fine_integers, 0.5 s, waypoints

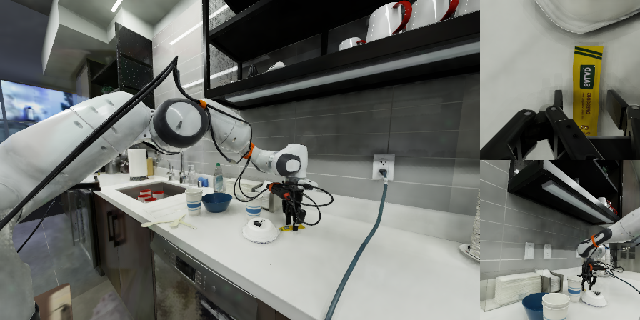R 736 -172 18, -2 2 -100, 55 84 1, 48. Camera 111 -438 359, 74 67 -9, 67 -74 0
73567,-17225,1770,-8884,-29899,-200,4798

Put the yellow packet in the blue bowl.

73750,-17278,383,-8986,-30071,-166,4818
